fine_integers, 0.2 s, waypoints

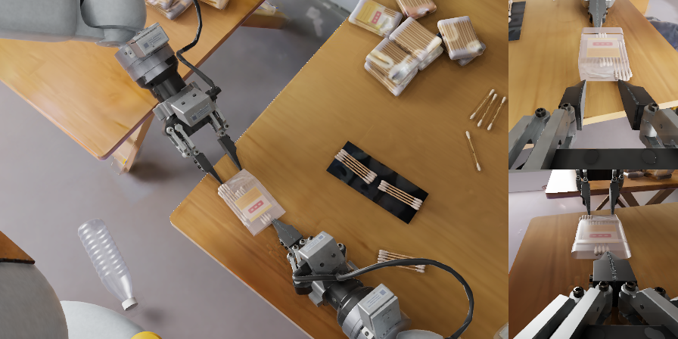R 389 -82 6, 20 93 -29, 98 -21 0, 1. L 408 26 8, -17 -86 -49, -98 19 0, 36. Camera 126 -257 974, 30 24 -92, 63 -77 0
38936,-8236,633,-16043,-12935,-11835,132,40795,2628,832,13932,-16895,8186,3647

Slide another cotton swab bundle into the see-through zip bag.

38855,-6546,739,-16029,-12866,-11831,172,40799,2639,832,13955,-16890,8200,3618
